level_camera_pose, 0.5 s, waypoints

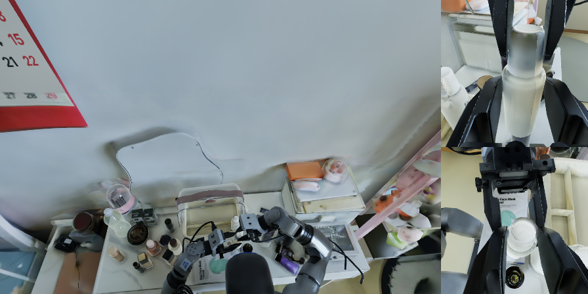R 55 843 298, -75 64 -16, -22 0 98, 24. L 49 877 296, 94 15 31, 31 -1 -95, 33. Camera 1107, -1 76 65, 100 1 0
R514711324425564484478500598024 L512719324594515531531499405033

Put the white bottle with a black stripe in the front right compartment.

R514711325425564484478500598036 L512719324594515531531499405000
